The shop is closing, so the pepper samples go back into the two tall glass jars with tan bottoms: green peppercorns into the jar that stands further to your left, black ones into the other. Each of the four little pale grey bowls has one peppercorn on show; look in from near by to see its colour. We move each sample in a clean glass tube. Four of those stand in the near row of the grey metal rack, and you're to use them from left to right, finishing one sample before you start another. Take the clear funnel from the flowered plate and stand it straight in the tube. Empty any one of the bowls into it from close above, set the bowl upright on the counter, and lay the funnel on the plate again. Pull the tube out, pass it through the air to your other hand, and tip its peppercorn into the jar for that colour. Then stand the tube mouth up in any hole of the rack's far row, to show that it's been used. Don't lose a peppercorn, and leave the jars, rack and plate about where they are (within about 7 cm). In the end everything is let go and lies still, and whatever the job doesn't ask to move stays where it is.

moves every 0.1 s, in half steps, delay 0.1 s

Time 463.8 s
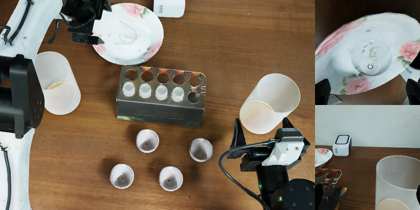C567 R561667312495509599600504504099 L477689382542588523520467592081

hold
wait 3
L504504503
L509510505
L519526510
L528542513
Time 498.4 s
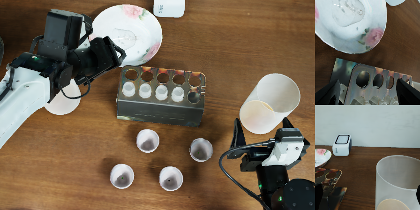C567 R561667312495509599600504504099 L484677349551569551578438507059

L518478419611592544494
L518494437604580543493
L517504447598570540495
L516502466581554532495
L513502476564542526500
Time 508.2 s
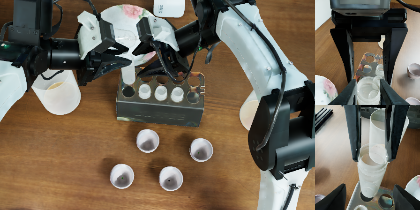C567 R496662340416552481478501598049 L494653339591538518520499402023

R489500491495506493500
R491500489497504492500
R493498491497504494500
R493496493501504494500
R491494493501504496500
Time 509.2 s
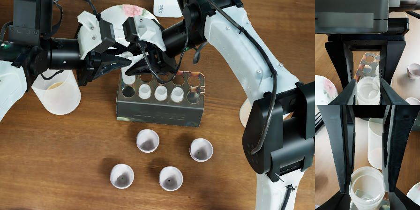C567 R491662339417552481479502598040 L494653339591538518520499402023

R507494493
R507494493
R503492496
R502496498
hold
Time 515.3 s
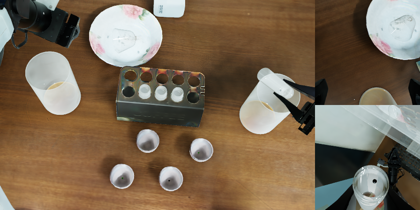C567 R571659328427512567442542430028 L454667367522587544590500456087

R520496518452508549500
R516498514473504528500
R514498512488502516500
R513498510495502509500
R513500510497502504500
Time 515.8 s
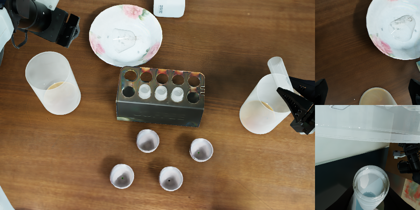C567 R573659329427512567433508426028 L454667367522587544590500456087

R511500509
R509500509
R507500505
R502500504
hold
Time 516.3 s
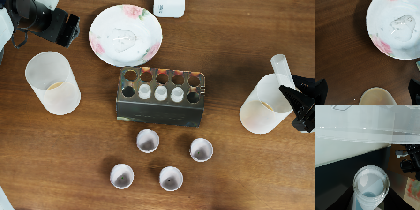C567 R574659330427512568432505427028 L454667367522587544590500456087

hold
hold
hold
R500500498505500491500
R500500498506500483500
R501496496513502462500
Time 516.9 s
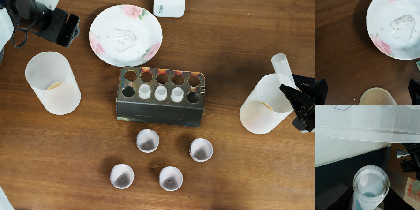C567 R574659330427512568432505427028 L454667367522587544590500456087

R504490498522502439500
R497482492531498409500
R493478491536494390500
R483482490542482376500
R475488491543474367500
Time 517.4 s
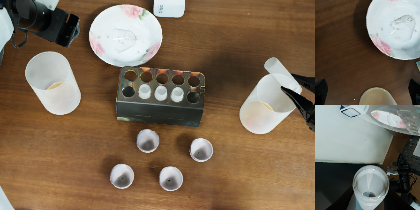C567 R572655328435530570442540429028 L454667367522587544590500456087

R469498492545464363500
R467500492547458361500
R465506492547452363500
R465508494547448365500
R463512497550444369500
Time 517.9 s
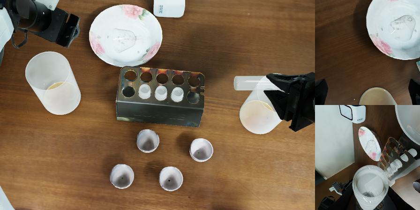C567 R560652326449555566511581442028 L454667367522587544590500456087

R466516500552442370500
R468524504554442372500
R468540502552444372500
R472550504552448372500
R477550507554452374500
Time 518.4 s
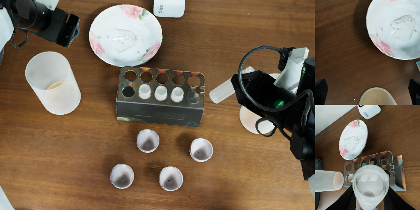C567 R545652326462560570581558494028 L454667367522587544590500456087

R487552510553462378500
R494552513552468384500
R506548511542480400500
R511544509533488415500
R517536506522498439500
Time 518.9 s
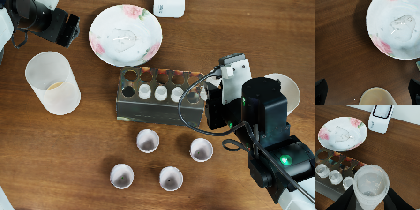C567 R535659329473552581594496534028 L454667367522587544590500456087

R520532501512502456500
R522524499506506471500
R520518499504506481500
R518518498502508486500
R518520496500508488500
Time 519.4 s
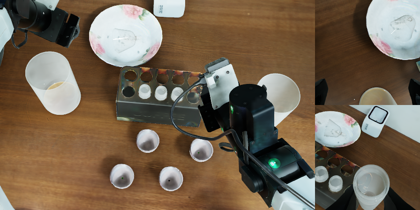C567 R535661330479549584590477536028 L454667367522587544590500456087

R518520496500508488500
R516520496500506488500
R514514496501506490500
R510506499501504494500
R506500499
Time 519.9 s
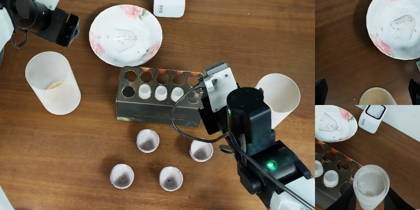C567 R536664329483550585590473534028 L454667367522587544590500456087

hold
hold
hold
hold
R495498507
R492500515
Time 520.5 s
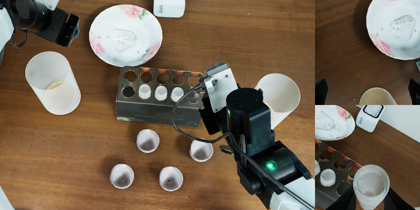C567 R537664329485550585590471533028 L454667367522587544590500456087

R483504539
R477510559498500498500
R473508570
R471494574
R477498557
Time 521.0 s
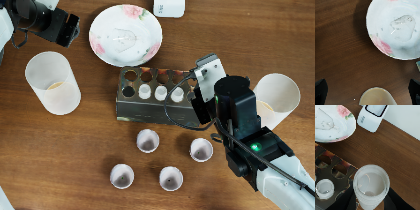C567 R534669337485552584590471534028 L454667367522587544590500456087

R481510541
R487516524
R490524513
R492528503
R498536498494502497500
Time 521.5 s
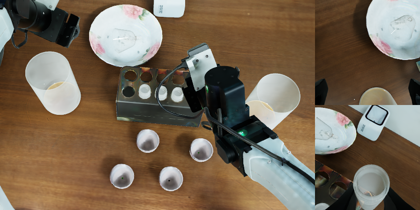C567 R530671344484548586590471533028 L454667367522587544590500456087

R500528498494502497500
R500516500
R500510500
R500510502
R500510502
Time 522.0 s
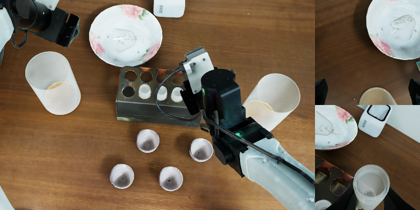C567 R530673343485550585590470533028 L454667367522587544590500456087

R500510502
R500508500
R500504500
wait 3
R500502500
R500504500
R498510498
R498514496
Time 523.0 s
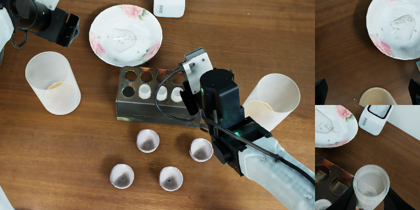C567 R530675343486551585590470533028 L454667367522587544590500456087

R495518493
R495518493
R493514493498500502500
R491516491497500504500
R491516489493498509500
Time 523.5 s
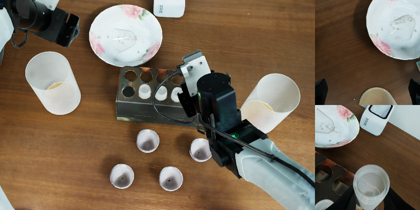C567 R529676343486549586590470532028 L454667367522587544590500456087

R491516489492498513500
R493518491488496520500
R497518492487494524500
R501522494483492528500
R501524496484492530500
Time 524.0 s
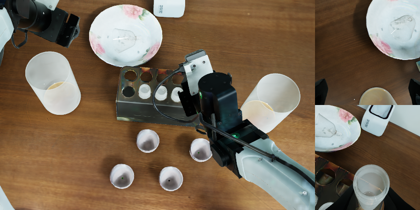C567 R529676343483549585593479531028 L454667367522587544590500456087

R503528496483492526500
R504532498485492524500
R504536498486494518500
R504536498488494514500
R502534498491494509500
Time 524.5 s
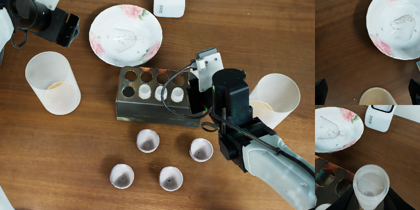C567 R531680345475552582594493533028 L454667367522587544590500456087

R500532498493496507500
R498530498495496505500
R498526498495496505500
R498520498496496502500
R498518498496496502500
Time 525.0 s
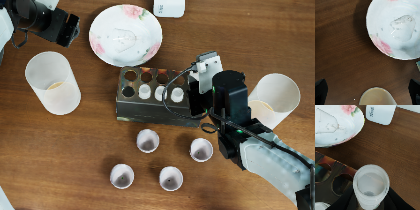C567 R531685345474553581594496533028 L454667367522587544590500456087

R498518498496496502500
R498518498496496502500
R498516498499496504500
R498514500
R498512498496496502500
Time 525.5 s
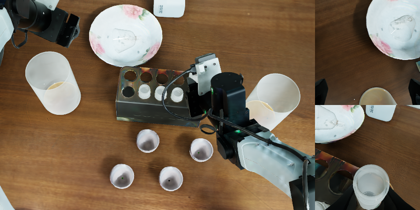C567 R531688345474554580594496533028 L454667367522587544590500456087

R498510498496496502500
R498504498
hold
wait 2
R498502498499496504514
R498502498498496502510
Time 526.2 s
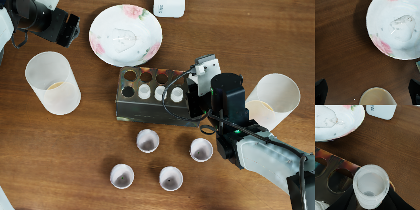C567 R531689345473554580594497534031 L454667367522587544590500456087

hold
hold
R504502501
R504502501
hold
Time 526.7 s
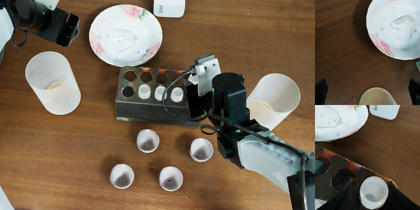C567 R530689345471554579594498535038 L454667367522587544590500456087

R501480506504500499500 L504502503498492496500
R498460512508500501500 L507502505493484491500
R500434502508496501500 L520502516483464480500
R501406496510492499500 L531508524474446471500
R519374488510480497500 L549526534460422459500
R532360482509470495500 L557544537449404450500
